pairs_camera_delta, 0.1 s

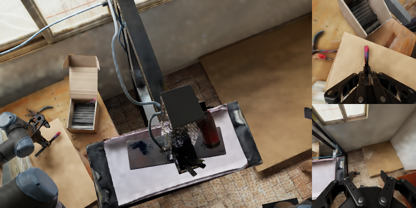R 571 13 1079, -6 -16 99, 99 -17 3, 88. L -531 193 1494, 23 41 88, 74 51 -43, 12. Camera 1587, 0 -33 -95

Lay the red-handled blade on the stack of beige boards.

L: position x=+0 y=+3 z=+5 rotation rx=-0.1 ry=+0.4 rz=-0.1 grip=+15
